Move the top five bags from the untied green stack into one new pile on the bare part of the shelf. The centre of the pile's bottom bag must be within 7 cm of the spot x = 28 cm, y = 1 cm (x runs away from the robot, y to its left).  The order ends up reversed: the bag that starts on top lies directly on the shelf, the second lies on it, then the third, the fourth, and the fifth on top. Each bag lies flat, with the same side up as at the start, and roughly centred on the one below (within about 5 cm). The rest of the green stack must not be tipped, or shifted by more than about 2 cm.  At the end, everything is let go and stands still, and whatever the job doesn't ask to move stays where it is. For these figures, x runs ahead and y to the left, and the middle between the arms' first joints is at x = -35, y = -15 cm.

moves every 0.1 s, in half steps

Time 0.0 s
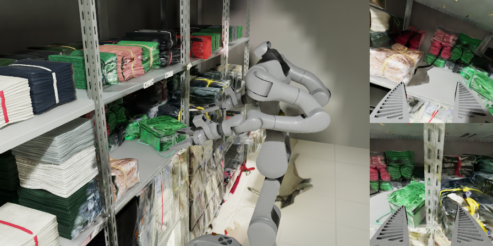C520 R532665757414535538540500591119e673627673 L484668638415537538527468591119e638625584

L504510531480518510500
L510520561460538519500
L514522585454548526500e426522381
L513520592454550530500e412526387
L513522594453550533500
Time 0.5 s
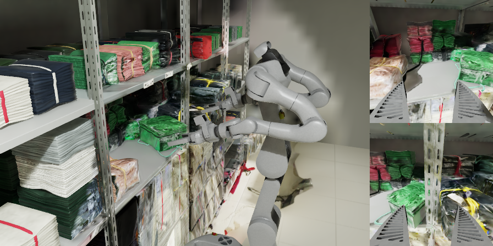C520 R532665757414535538540500591119e673627673 L487674652423538551557507582119e625629566

L512522595456548534500
L509522598456546536500
L505524600457546537500
L500526598456544536495
L499530596453544533495
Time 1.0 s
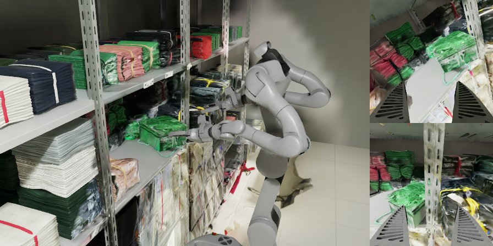C520 R532665757414535538540500591119e673627673 L490681677435539565574552543116e595639554

L493526592451544533495
L486522590451544533500
L481520590451544533500
L473516590454544535500
L468512594456542534500
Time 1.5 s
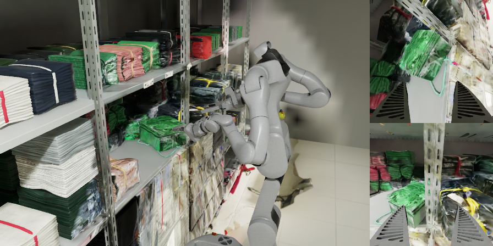C520 R532665757414535538540500591119e673627673 L492690701451554569564576486113e555649562

L466510601456540534500
L466502599464534533500
L471494597471532529500
L484496580478524520500
L487494568485516515500
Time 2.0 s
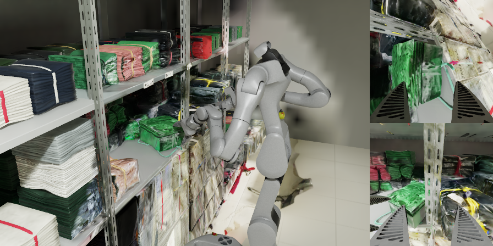C520 R532665757414535538540500591119e673627673 L489695721457564564539577449113e531653584

L491492541492508508500
L494492516
L496496502
hold
hold
L473504544
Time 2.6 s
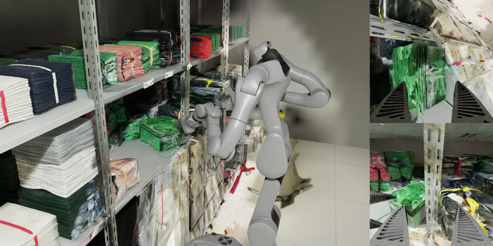C520 R532665757414535538540500591119e673627673 L488694726457564563536577447113e528653590

L448508587
L457512579
L477518549
L495528519
L501526508
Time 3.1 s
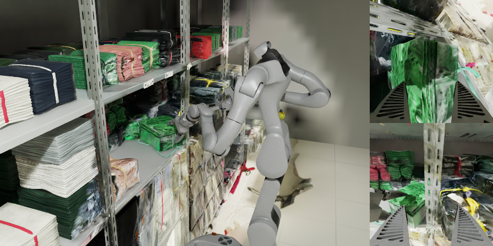C520 R532665757414535538540500591119e673627673 L480699738456564563535577447113e525654601

L503516503
L507510501
L507506501
L507504501
L507504501
L507506501
L504504500
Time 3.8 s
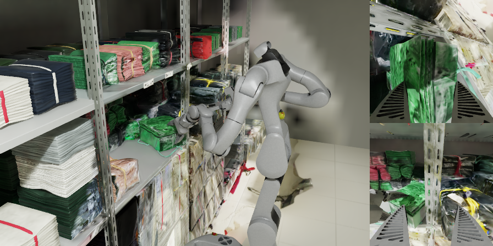C520 R532665757414535538540500591119e673627673 L480700738457564564535577447113e525654601

hold
hold
hold
L502506499
L500512500
L500510500
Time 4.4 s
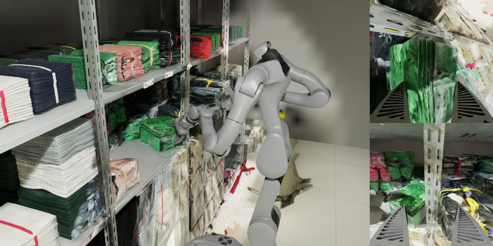C520 R532665757414535538540500591119e673627673 L480700738457564564535577447113e525654600

L501508497
L501506497
L501506497
L501504497
L501504497
L501504497
L501504497
L502504499
L504506494
L507508491
L514508477
L522506465
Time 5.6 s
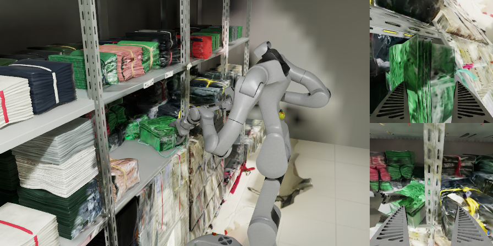C520 R532665757414535538540500591119e673627673 L482701736457563564535578447114e527654598

L525506457
L526506452499498498495
L524506453497498499495
L521506457
L515504468
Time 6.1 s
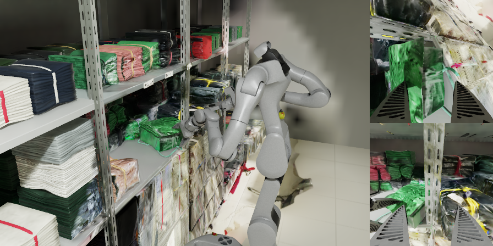C520 R532665757414535538540500591119e673627673 L488701728457563564535577447110e531655589

L508502477
L500492489512498508500
L496482495524498516500
L498480494533498523488
L498480494539500525488
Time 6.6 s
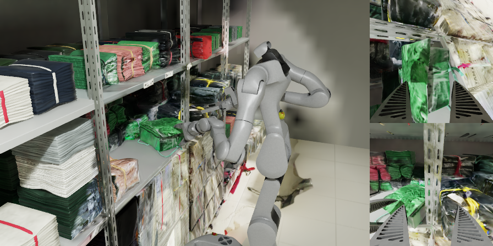C520 R532665757414535538540500591119e673627673 L488697727450545574525589463100e538655581

L500490494538500528473
L498488496538500528479
L498482501533500523463
L498476505530500520475
L494470507521500513464
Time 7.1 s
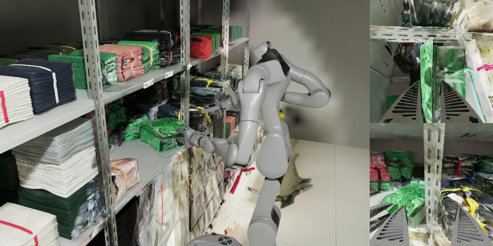C520 R532665757414535538540500591119e673627673 L488693727445511583506599491040e546657577

L495476504509500507479
L495478504504500505465
L495482504503500503478
L494482502503500501489
L496480502501500502490
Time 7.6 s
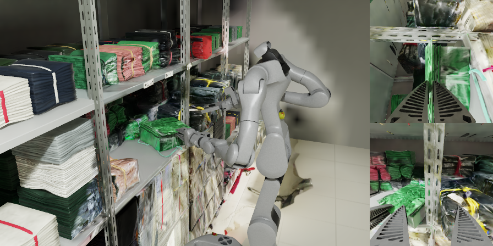C520 R532665757414535538540500591119e673627673 L488690728445508583505600493010e546657577

L493452505501500502490
L490424508502498504490
L482406514
L475404519
L479430513
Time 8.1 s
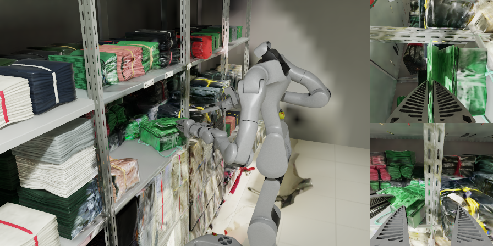C520 R532665757414535538540500591119e673627673 L487677731445509583505600492010e545656577

L484456504504498505490
L489478500
L489478500
L489478500
L488480498
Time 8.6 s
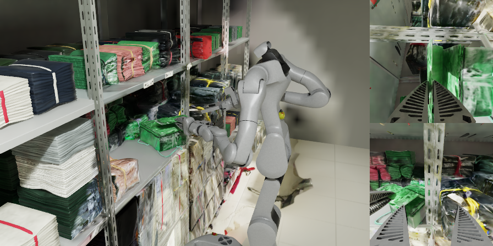C520 R532665757414535538540500591119e673627673 L486675731445508583505600493010e544656577

L491486499
L496490500
L497492499
L498496501
hold
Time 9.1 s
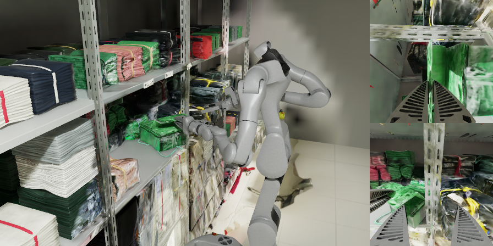C520 R532665757414535538540500591119e673627673 L485673731444507583504600494010e544656578

hold
hold
hold
L483476511
L469448524
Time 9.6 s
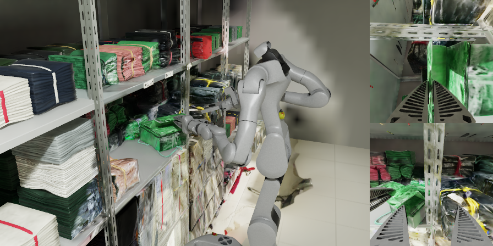C520 R532665757414535538540500591119e673627673 L483671732444508582504600493010e542656579

L451422529503496501490
L447416529504496500490
L423414508505492502490
L405416490503492503490
L394436464503488501490
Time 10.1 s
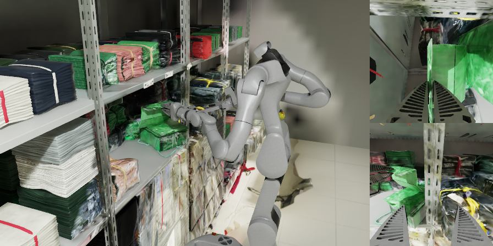C520 R532665757414535538540500591119e673627673 L463652733438505578503600496010e535655584

L391452448501488502490
L391480437500486500490
L386498431500486500490
L389530432500486500490
L390550433499486503490
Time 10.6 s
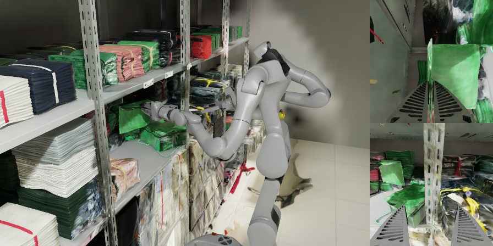C520 R532665757414535538540500591119e673627673 L434649716428503569502600498010e530650580

L405580444501486502490
L415594451501486502490
L436608462502490499490
L450606464503492501490
L481600454
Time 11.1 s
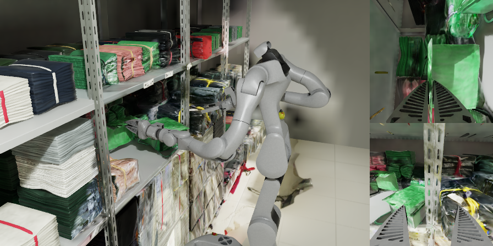C520 R532665757414535538540500591119e673627673 L416671703420499561499600500010e531652582

L503592440
L541586433
L568582435
L587582439
L591582442498502494490
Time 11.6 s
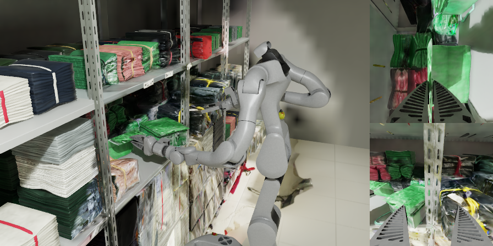C520 R532665757414535538540500591119e673627673 L426688687420498560498600500010e540652574

L591586442497502493490
L586578440497502493490
L582574442494502490491
L583570444489502485490
L568570456487500479490
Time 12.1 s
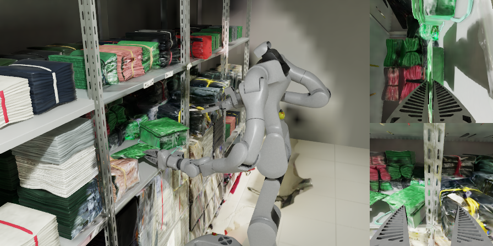C520 R532665757414535538540500591119e673627673 L445704674421508561505600495010e551650564

L554576462484500476490
L534564477484500478490
L522552484488500481491
L511528491494500490490
L507512495
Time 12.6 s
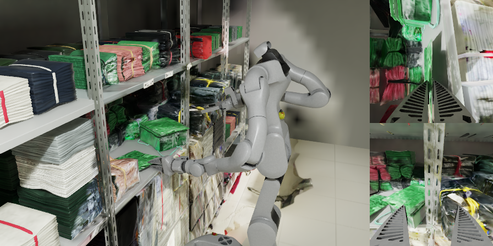C520 R532665757414535538540500591119e673627673 L451715670423523559518597485010e553647559

L504506498
L504506498
L504504498
L504504498
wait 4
L500498500500500500515
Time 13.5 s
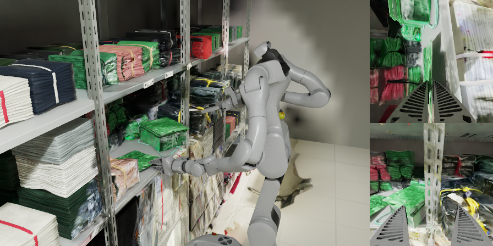C520 R532665757414535538540500591119e673627673 L451716669423524559519597485010e554646559

L500494500500500500515
L515490489500500500517
L527488478500500500507
L548488465500500500508
L560488457500500500506
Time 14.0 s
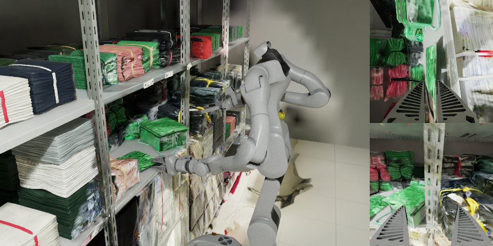C520 R532665757414535538540500591119e673627673 L456712665423523559518597485029e556643554

L571474498492506492515
L574460543486512486512
L572440578486518486521
L568440589485518485516
L559444605483518485525
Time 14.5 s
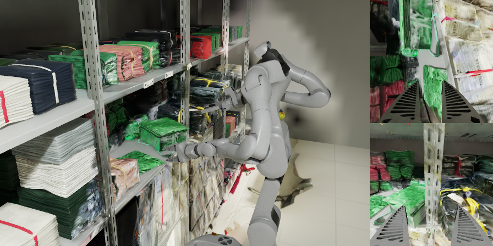C520 R532665757414535538540500591119e673627673 L475704678434542563529591470057e555637551

L548444619486518486518
L529444627488516488527
L519446629489514489519
L514450631491514493523
L511454634491514495515
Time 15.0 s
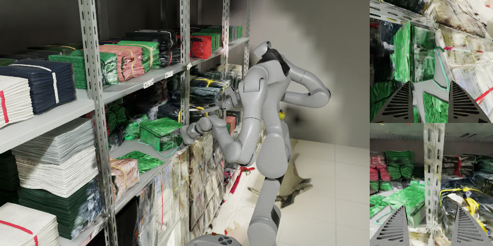C520 R532665757414535538540500591119e673627673 L486698706450559564536581453094e544651569

L504470622491512495516
L498476614494510496510
L495486591497508497508
L495492576497506499500
L496496543
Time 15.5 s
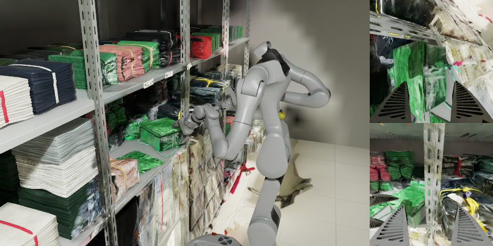C520 R532665757414535538540500591119e673627673 L487696727457564563537576447107e535658591

L497492519
L498494505
L499498503
L499496503
L500496504
L499498503
hold
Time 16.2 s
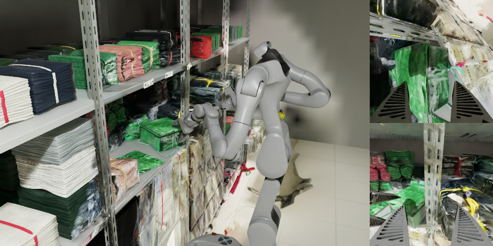C520 R532665757414535538540500591119e673627673 L487695729457564564536577447107e534658594

hold
hold
L481512523
L463524546
L470530543
L484530528
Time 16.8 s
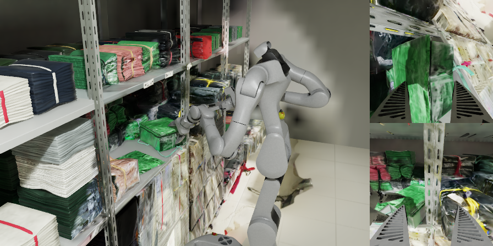C520 R532665757414535538540500591119e673627673 L481700735456564563535577446107e532658598

L497530514
L500526506
L506518500
L512516493
L519514483
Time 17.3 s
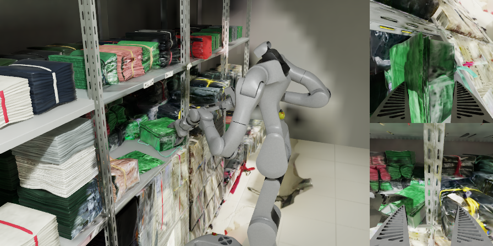C520 R532665757414535538540500591119e673627673 L480703736456563564534578447109e533658599

L523512473
L525512466
L526512463
L525512466
L523512467
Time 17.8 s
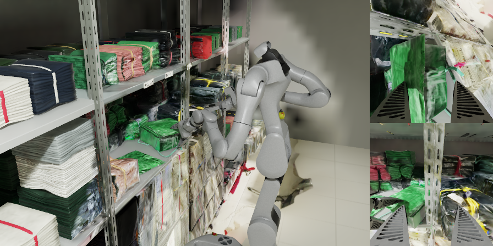C520 R532665757414535538540500591119e673627673 L485702730456563564534578447110e536659593

L515510474
L509508481
L505506487
L504506490
L503506492
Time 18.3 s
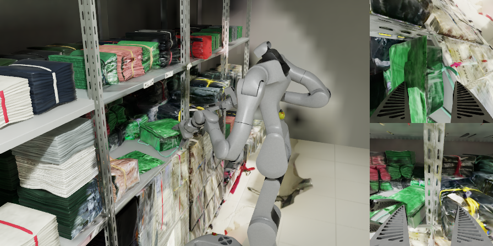C520 R532665757414535538540500591119e673627673 L487703728457563564534577447110e537659590

L501506493
L501506493
L501506493
L500506496
L500506496
L500506496
L500496496511500506500
L501486493523500514500
L512488486533500521487
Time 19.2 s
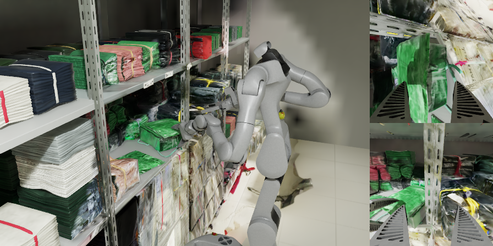C520 R532665757414535538540500591119e673627673 L485699727452552570529585457106e542659585

L523492482538502523487
L523498482539502525473
L517500484536500524480
L511492495533500521463
L504484505529502518475
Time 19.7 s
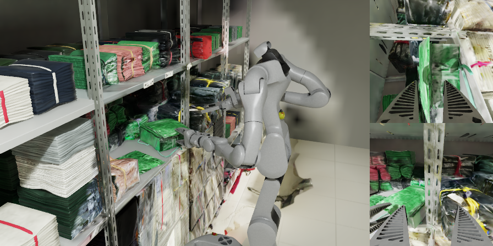C520 R532665757414535538540500591119e673627673 L487695725444515582507599487053e552658575

L503482507520502511463
L503484507510502504478
L503486507504500500465
L502490506502500499479
L502488504502500499490
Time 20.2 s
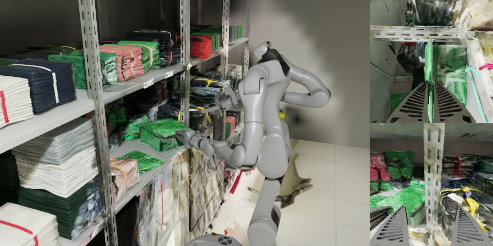C520 R532665757414535538540500591119e673627673 L488692726444508583504600493010e553659576

L501484502503500501491
L498456505501500502491
L493432509
L486414514
L483412520
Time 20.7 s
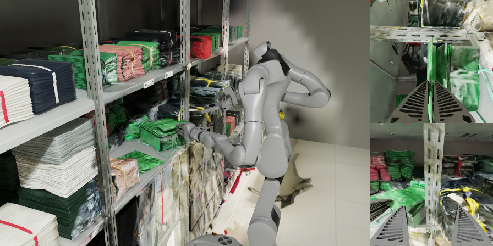C520 R532665757414535538540500591119e673627673 L487681728445509583505600492010e552658576

L486438514
L492466506
L494488502
L494488502
L494488500
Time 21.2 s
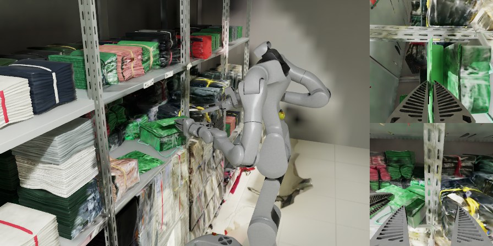C520 R532665757414535538540500591119e673627673 L486677729445508583504600493010e551658576

L496490500
L496492502
L498494501
L498496501
hold
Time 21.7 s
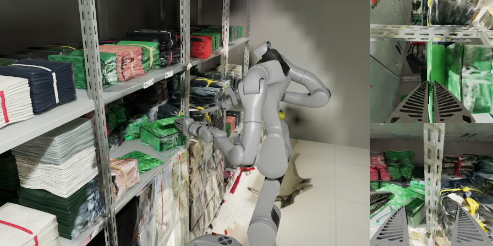C520 R532665757414535538540500591119e673627673 L486676730444507583504600494010e551658577

hold
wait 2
L484476513
L469452528
L452428535503498501491
L446422538504496500491
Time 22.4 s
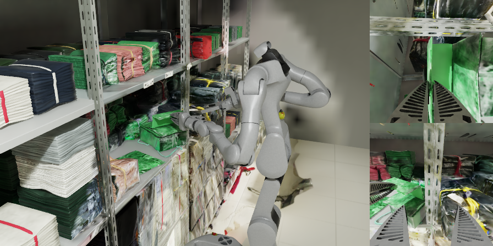C520 R532665757414535538540500591119e673627673 L478667734443507582503600494010e546659581

L427420522504494500491
L409418506503492501491
L397432476503490503491
L393446456503488503491
L389476438501486502491
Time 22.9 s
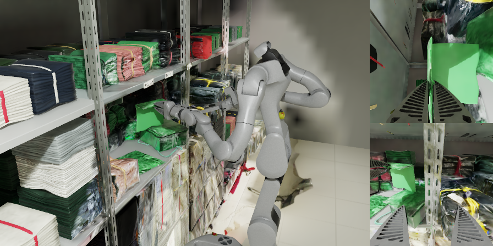C520 R532665757414535538540500591119e673627673 L453650729435504576503600497010e538657585

L388494430498486501491
L389520427498486501491
L389536427500486500491
L400566438500486500491
L408580447502484504491
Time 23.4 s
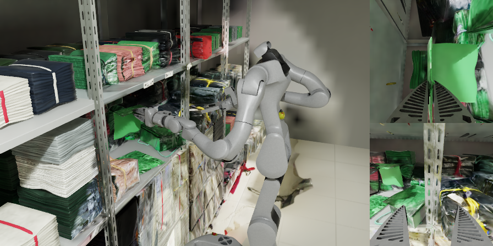C520 R532665757414535538540500591119e673627673 L425657710424502565501600499010e534654581

L429596454503488501491
L445600456503490501491
L478594447
L503588436
L544584434
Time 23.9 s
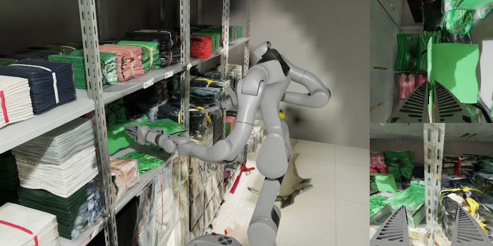C520 R532665757414535538540500591119e673627673 L416674698420498560498600501010e536655582

L571584436
L586584442
L588584441
L588586441497502493491
L588578441495502493491
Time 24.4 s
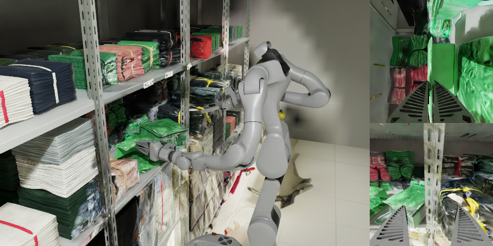C520 R532665757414535538540500591119e673627673 L434693681420500560499600500010e550654570

L585572445493502488491
L582572446489502483491
L565572453485500480491
L552576463484500476491
L533564475484500478491
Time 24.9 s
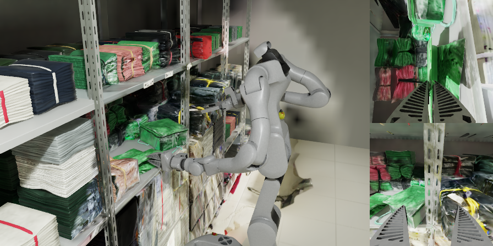C520 R532665757414535538540500591119e673627673 L449708671422517560513599489010e558650561

L522552484488500481491
L512530493494500490491
L507514495
L506508498
L506508498
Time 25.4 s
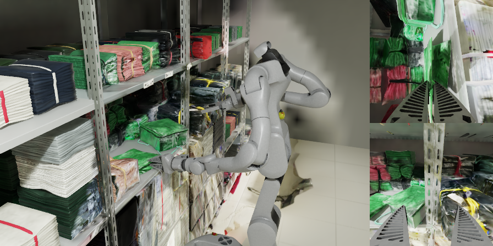C520 R532665757414535538540500591119e673627673 L450713670423524559518597485010e559649559

L506508498
L506508498
L504506498
L502504499
hold
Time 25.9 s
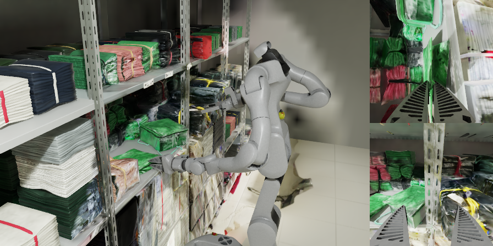C520 R532665757414535538540500591119e673627673 L451713670423524559519597485010e559648559

hold
hold
L500498500500500500515
L500496500500500500515
L515490489500500500518
L527486478500500500508
